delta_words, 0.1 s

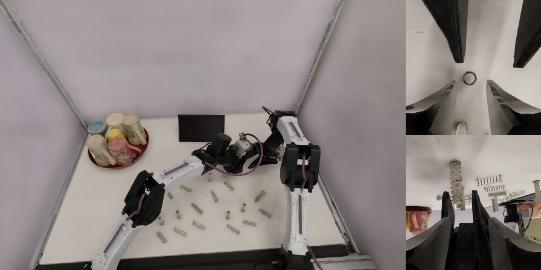R 176 774 520, -50 83 -23, 32 -7 -95, 46. L 134 802 518, 75 59 30, 40 -6 -91, 36. Camera 859, -2 75 66, 100 3 0

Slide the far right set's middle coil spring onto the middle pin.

R left 9 up 6 near 3 tipaway 6 ccw 4 tipright 1 close 1 L left 15 up 38 near 5 tipaway 0 open 1
